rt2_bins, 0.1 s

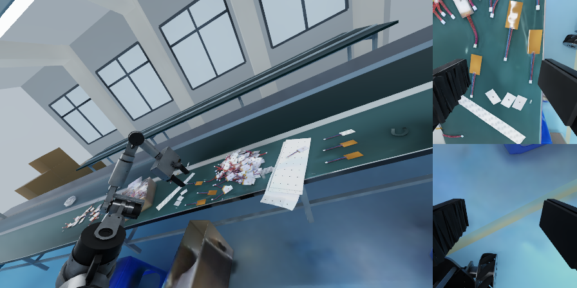R 493 -392 -382, 27 2 -96, 2 -100 -2, 72. L 646 636 137, 15 -10 -98, -91 -40 -10, 72. Base. Head 41 34. Camera 360 15 516, 63 65 -42, 49 -76 -43

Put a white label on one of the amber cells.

0 128 128 128 128 128 128 0 129 135 115 128 137 140 1 128 128 128 128 128
